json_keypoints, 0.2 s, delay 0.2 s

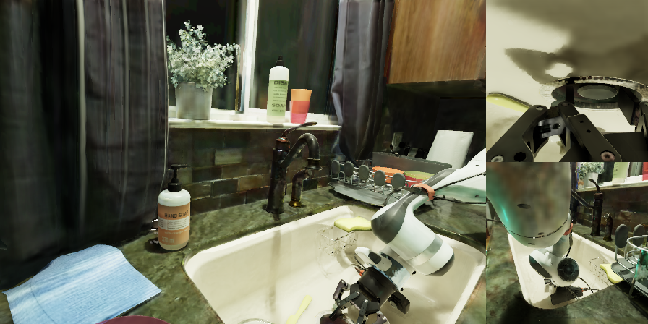R 399 74 -224, 15 73 -67, -99 12 -9, 50. Camera 126 600 296, 81 -55 -19, -55 -83 6
{"arm": {"points": [380.9, -13.9, -143.9, 433.3, 69.4, -220.9, 364.5, 77.8, -227.2]}}

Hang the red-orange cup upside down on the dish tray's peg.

{"arm": {"points": [377.8, -12.8, -124.5, 431.6, 67.8, -203.3, 363.2, 77.5, -209.4]}}
